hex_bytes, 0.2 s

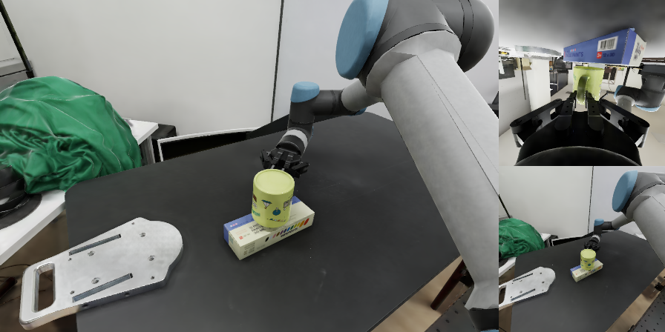R 77 362 530, -37 -2 -93, 93 8 -37, 16. Camera 475, 2 54 84, 100 -4 0

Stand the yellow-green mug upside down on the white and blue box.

8128027FF800800800FFF
